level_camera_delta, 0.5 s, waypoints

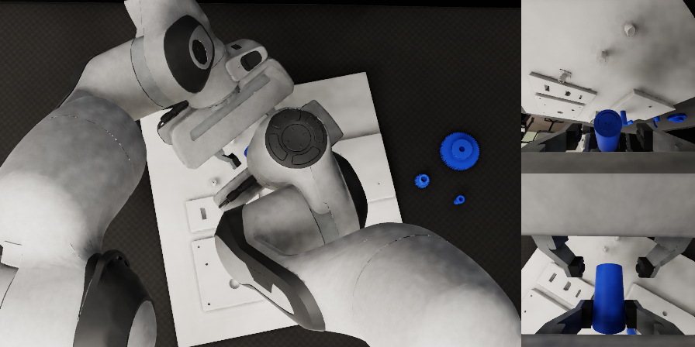R 16 1026 234, -8 99 11, 77 -1 64, 32. L -12 1027 270, 48 67 -58, 77 0 64, 62. Camera 1121, 0 98 21, 100 0 0

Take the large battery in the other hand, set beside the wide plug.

R500500500500500500490 L503506494502500500490
